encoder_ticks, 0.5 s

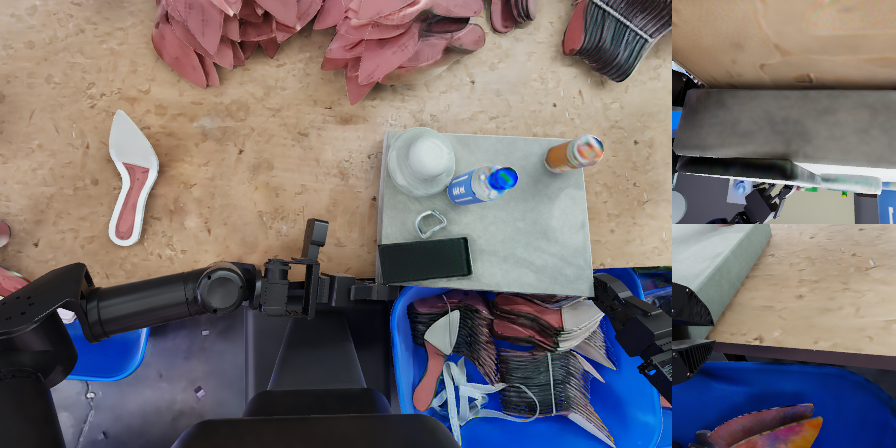R joints 89 -52 -52 -96 -150 38 4, 195 -558 34, 68 22 -69, -70 -7 -71, 11. L joints -39 39 -91 -111 122 16 5, 182 -150 19, -11 -94 -33, -2 -33 94, 13. Camera 300 -7 767, 2 -5 -100, -1 -100 5
3059,1455,1452,957,339,2478,2097,11,1605,2496,1014,784,3437,2229,2102,13

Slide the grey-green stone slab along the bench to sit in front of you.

2998,1367,1510,1112,373,2564,2250,11,1690,2514,1009,752,3364,2117,2044,36
